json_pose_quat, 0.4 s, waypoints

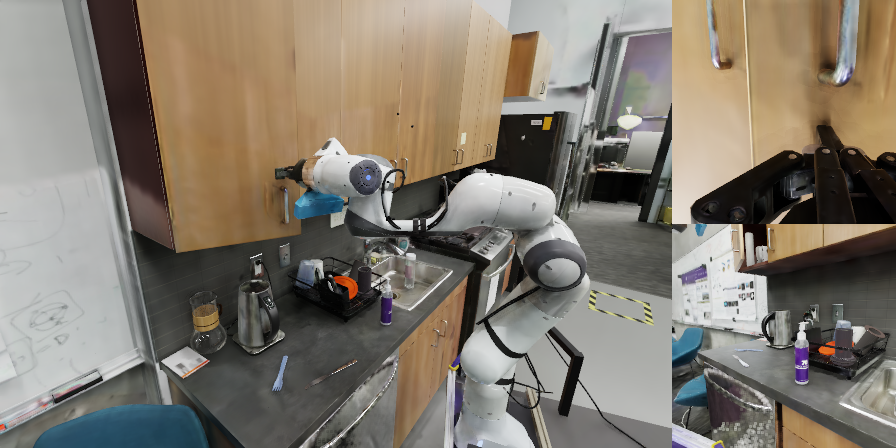R 587 25 825, 83 -56 -9, 56 83 3, 1. Camera 160 821 951, 31 -90 -30, -95 -33 0
{"arm": {"position": [0.587, 0.025, 0.825], "rotation": [0.649, 0.225, 0.702, -0.188], "gripper": 0.001}}

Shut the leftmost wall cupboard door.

{"arm": {"position": [0.650, -0.023, 0.823], "rotation": [0.651, 0.194, 0.712, -0.178]}}
